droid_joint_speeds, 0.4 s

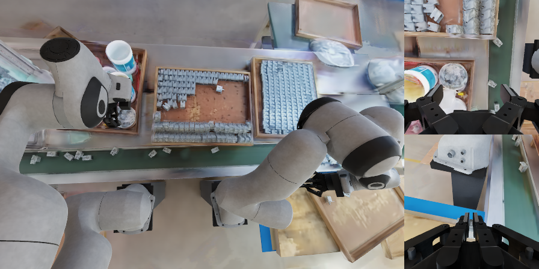R joints -22 37 -63 -126 25 90 105, 45 -553 121, -6 75 -66, 98 18 11, 6. L joints 0 -41 0 -153 0 112 45, 331 229 315, 0 0 -100, -100 -1 0, 85. Camera 82 0 960, 24 -11 -96, -3 -99 10

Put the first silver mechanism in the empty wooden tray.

[-0.09, 0.22, 0.02, 0.27, -0.20, 0.11, -0.29, 1.00, 0.00, 0.00, 0.00, 0.00, 0.00, 0.00, 0.00, 0.00]
